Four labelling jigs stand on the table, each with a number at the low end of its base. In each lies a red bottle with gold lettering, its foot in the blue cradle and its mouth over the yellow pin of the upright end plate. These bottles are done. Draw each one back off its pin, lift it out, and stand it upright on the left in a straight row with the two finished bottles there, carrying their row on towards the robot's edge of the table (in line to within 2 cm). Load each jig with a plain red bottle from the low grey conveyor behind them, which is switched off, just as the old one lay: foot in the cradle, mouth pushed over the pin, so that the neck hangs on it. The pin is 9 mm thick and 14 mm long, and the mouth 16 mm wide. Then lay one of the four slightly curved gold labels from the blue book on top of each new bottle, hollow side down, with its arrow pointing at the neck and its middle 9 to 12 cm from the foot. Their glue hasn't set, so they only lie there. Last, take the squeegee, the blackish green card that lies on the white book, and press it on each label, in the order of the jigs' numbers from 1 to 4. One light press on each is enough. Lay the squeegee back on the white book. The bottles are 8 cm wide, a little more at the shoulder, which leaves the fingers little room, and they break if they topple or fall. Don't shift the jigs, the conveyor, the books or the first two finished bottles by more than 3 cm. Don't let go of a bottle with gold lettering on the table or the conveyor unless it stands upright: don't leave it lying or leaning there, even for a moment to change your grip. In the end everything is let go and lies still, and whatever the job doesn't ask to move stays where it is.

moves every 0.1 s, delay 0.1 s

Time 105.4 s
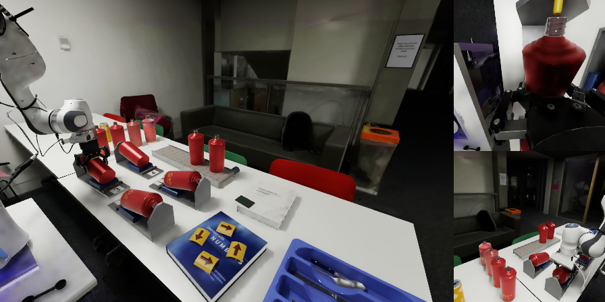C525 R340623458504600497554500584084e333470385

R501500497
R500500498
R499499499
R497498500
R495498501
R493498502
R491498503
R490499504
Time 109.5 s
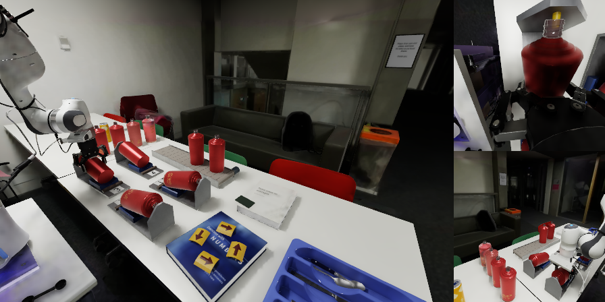C525 R337623459504600498554500584087e332471386

R500490498
R499474498
R498459498
R499442497499498501500
R498429498499497501500
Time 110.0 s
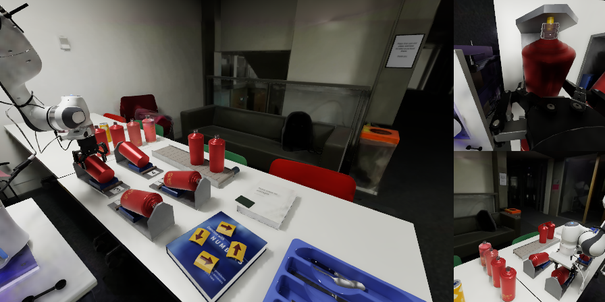C525 R338618460505600499554498584087e331469381

R505430500498490502500
R513436503498484502500
R529454508497474503500
R543470512497466504500
R556485517496457505500
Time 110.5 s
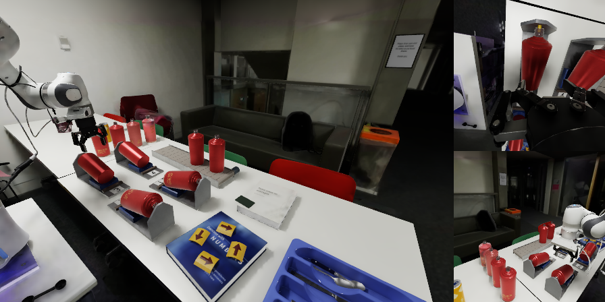C525 R344595462506600500539497592087e330464366

R563495521495452505500
R566501519495449505500
R567504518494448505500
R566506510495447505500
R566505503495446506500
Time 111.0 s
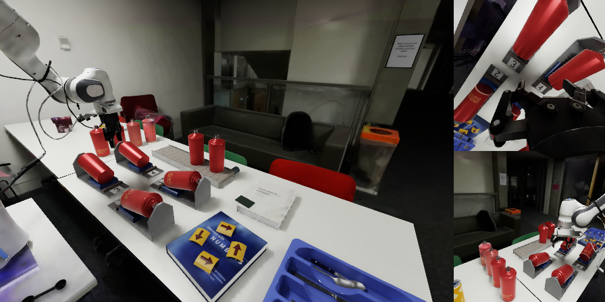C525 R370592465505600501480500598087e335465369

R566504491496446506500
R566503482497446506500
R565502471498446505500
R564501464499446505500
R558501455499445505500
